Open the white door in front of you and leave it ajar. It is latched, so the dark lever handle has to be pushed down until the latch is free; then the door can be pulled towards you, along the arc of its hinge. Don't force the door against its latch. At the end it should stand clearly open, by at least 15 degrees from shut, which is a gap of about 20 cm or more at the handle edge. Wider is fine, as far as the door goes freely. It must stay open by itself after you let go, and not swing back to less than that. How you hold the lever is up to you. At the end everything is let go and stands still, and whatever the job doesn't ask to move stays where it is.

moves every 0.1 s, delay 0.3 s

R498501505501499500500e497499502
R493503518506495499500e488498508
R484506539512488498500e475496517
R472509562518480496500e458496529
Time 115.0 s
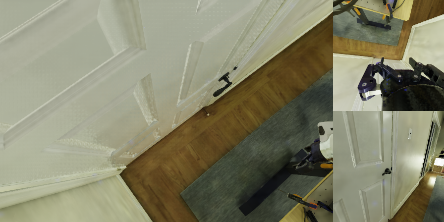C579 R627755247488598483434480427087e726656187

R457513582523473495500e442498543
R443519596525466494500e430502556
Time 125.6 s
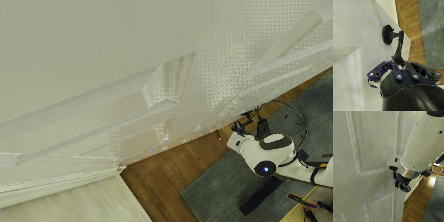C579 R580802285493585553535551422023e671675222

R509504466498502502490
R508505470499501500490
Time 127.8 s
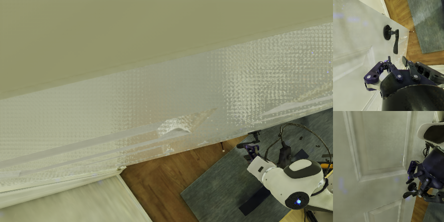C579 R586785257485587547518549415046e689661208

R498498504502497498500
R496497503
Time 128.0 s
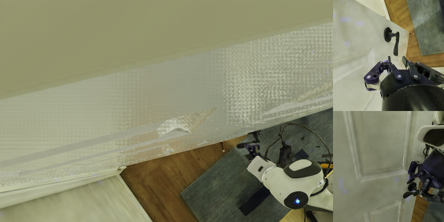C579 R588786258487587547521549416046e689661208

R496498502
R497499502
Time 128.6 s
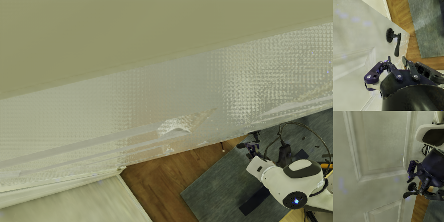C579 R588785259488587548524550417046e689661208

R499501501
R499502501
R499502501
R499502500
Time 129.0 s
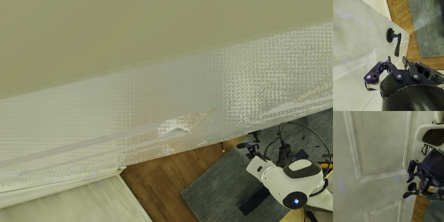C579 R587785259488587549525550417046e689661208

R499502500
R499502500
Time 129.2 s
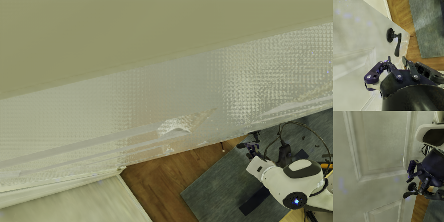C579 R587784259488586549525550417046e689661208

hold
hold
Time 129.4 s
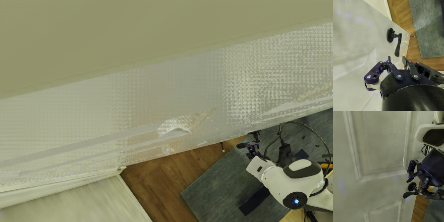C579 R588785259488586549525550417046e689661208

hold
hold
hold
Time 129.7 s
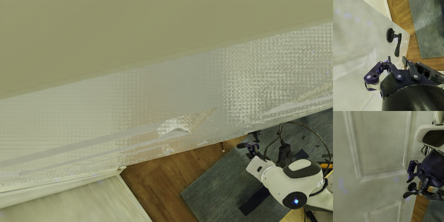C579 R587785259488586549525550417046e689661209

hold
hold
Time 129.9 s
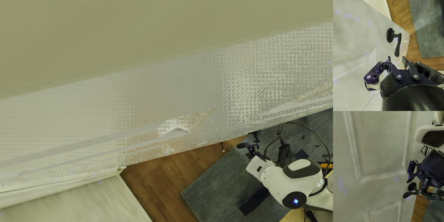C579 R587785259488586549524550417046e689661209

hold
hold
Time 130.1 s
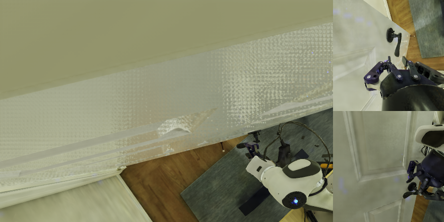C579 R587785259488586549524550417046e689661209

hold
hold
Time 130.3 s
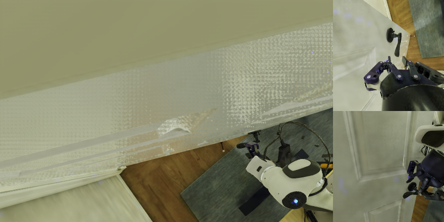C579 R587785259488586549524550417046e689661209

done
